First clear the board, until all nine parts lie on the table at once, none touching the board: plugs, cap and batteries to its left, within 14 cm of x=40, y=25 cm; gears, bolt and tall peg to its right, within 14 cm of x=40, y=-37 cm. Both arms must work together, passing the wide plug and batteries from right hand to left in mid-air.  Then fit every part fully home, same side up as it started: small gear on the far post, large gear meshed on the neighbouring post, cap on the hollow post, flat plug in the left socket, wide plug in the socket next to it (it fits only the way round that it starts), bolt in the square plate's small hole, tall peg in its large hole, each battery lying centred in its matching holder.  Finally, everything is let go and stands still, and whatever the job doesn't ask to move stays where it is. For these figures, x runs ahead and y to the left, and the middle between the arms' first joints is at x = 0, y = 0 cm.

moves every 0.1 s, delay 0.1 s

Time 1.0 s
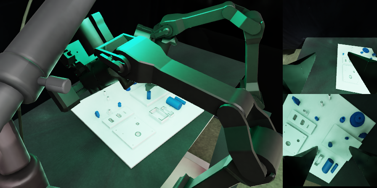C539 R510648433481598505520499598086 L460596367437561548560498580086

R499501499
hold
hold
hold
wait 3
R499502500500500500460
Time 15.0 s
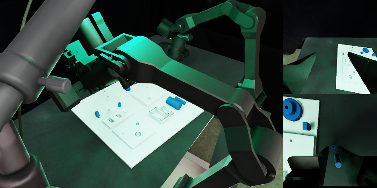C539 R533658474481598511564503577026 L460596367437561548560498580086

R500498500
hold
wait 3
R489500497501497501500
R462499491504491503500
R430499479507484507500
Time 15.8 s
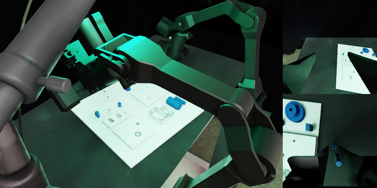C539 R530656474480597512562503579026 L460596367437561548560498580086

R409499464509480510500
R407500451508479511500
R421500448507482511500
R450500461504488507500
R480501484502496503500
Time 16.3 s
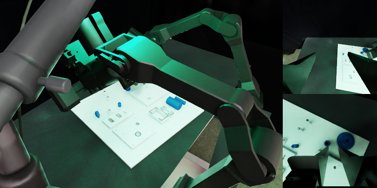C539 R488657452459590513531500595026 L460596367437561548560498580086

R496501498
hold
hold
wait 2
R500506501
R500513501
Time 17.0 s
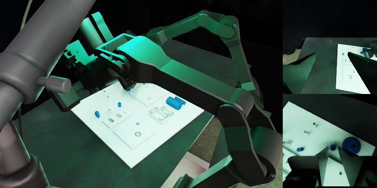C539 R487657452458590514531499595026 L460596367437561548560498580086

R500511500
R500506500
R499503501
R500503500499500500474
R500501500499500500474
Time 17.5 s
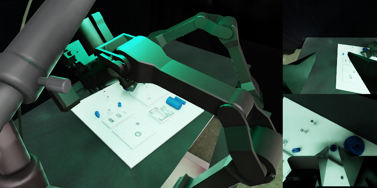C539 R487661452459590514531499595020 L460596367437561548560498580086

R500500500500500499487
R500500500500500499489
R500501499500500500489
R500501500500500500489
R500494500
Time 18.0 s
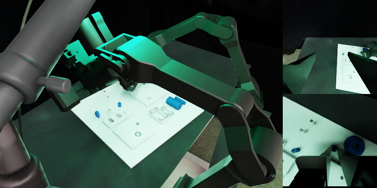C539 R487661452459590514531500595011 L460596367437561548560498580086

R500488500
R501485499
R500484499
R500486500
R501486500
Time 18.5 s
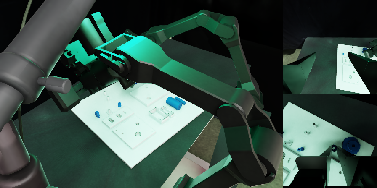C539 R487656452459590514531500595011 L460596367437561548560498580086

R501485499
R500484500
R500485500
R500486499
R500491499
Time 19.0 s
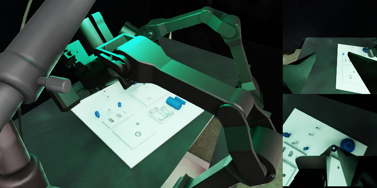C539 R487649452459590514531500595011 L460596367437561548560498580086

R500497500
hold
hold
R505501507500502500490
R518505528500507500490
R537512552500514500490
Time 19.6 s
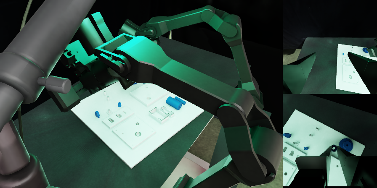C539 R489648454460590514533500594011 L460596367437561548560498580086

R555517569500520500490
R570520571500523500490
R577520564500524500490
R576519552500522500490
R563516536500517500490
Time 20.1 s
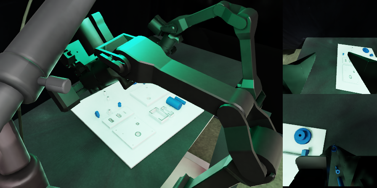C539 R520656486467590528565500576011 L460596367437561548560498580086

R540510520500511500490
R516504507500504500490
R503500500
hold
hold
